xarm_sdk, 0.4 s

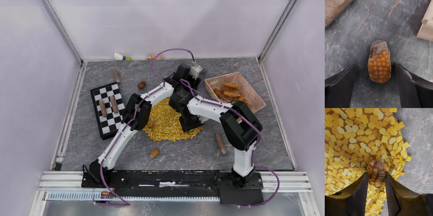R 249 -81 31, 8 -22 -97, -95 -32 -1, 25. L 530 -134 19, 54 -61 -58, -76 -66 -1, 56. Camera -153 0 959, 49 4 -87, 1 -100 -4
right.set_servo_cartesian([249.3, -81.1, 31.5, -179.6, -13.5, -71.7])
right.set_gripper_position(249)
left.set_servo_cartesian([530.3, -133.5, 19.0, -179.4, -54.7, -49.6])
left.set_gripper_position(569)

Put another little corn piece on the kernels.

right.set_servo_cartesian([249.4, -81.1, 31.5, -179.5, -13.5, -71.8])
right.set_gripper_position(89)
left.set_servo_cartesian([524.1, -131.0, -8.5, -180.3, -52.4, -48.7])
left.set_gripper_position(578)
